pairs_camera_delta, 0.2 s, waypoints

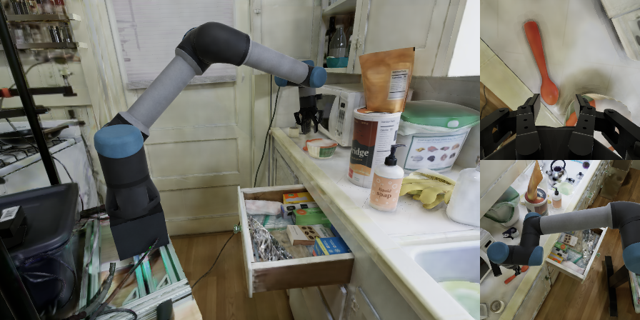R 329 -143 1106, 14 96 25, 82 3 -57, 45. Camera 384, -4 -93 -37

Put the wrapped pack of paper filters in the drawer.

position x=-13 y=+14 z=-37 rotation rx=-3.7 ry=+14.3 rz=-2.0 grip=+1
